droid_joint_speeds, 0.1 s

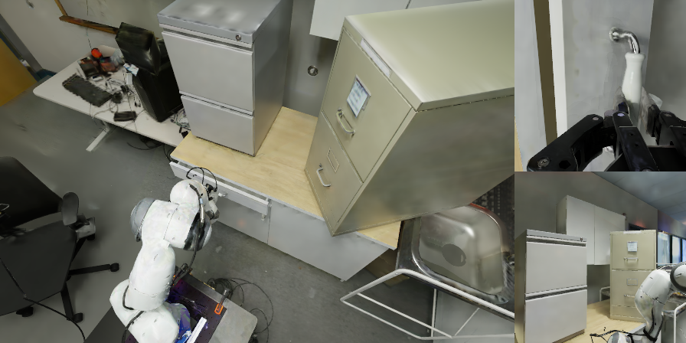R joints -10 31 29 -127 -137 151 48, 589 202 -86, 72 5 -69, -69 -6 -72, 13. Camera 102 -346 1116, 49 28 -82, 50 -87 0

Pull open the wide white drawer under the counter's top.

[-0.02, -0.26, 0.12, -0.43, -0.09, -0.14, 0.29, 1.00]
